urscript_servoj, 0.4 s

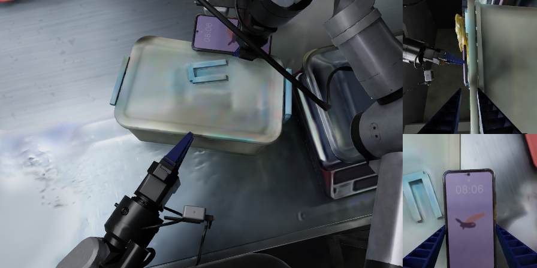R joints -89 -49 48 -56 -85 88 -134, 555 -189 211, 22 28 -93, 93 -35 12, 81. L joints -9 37 -44 -131 -24 19 132, 363 -45 191, 67 -74 -4, -3 2 -100, 27. Camera 176 -25 914, 26 -6 -96, -22 -97 0
servoj([-1.5475, -0.8629, 0.8416, -0.9706, -1.4897, 1.5391, -2.3412]) # right
rq_move(54) # right
servoj([-0.1621, 0.6534, -0.7764, -2.2896, -0.4252, 0.3335, 2.2995]) # left
rq_move(187) # left

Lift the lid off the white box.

servoj([-1.5297, -0.8610, 0.8428, -0.9830, -1.4853, 1.5225, -2.3384]) # right
rq_move(80) # right
rq_move(189) # left
